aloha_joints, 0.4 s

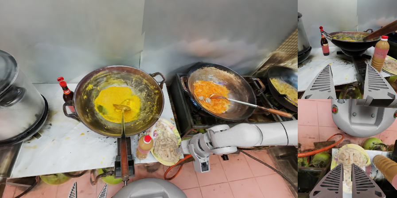R joints 67 -47 -142 -128 -23 8 49, 405 -142 144, 17 4 -98, -4 100 4, 25. L joints 133 9 -20 -145 -18 -6 -13, 294 274 219, 92 -16 -35, -17 -99 1, 105. Camera 239 154 885, 55 -20 -81, -14 -98 14
[2.319, 0.154, -0.343, -2.538, -0.321, -0.099, -0.221, 0.87, 1.167, -0.817, -2.486, -2.241, -0.408, 0.136, 0.858, 0.21]

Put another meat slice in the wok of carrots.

[2.319, 0.154, -0.343, -2.538, -0.321, -0.099, -0.221, 0.87, 0.951, -0.757, -2.547, -2.289, -0.692, -0.177, 0.820, 0.21]
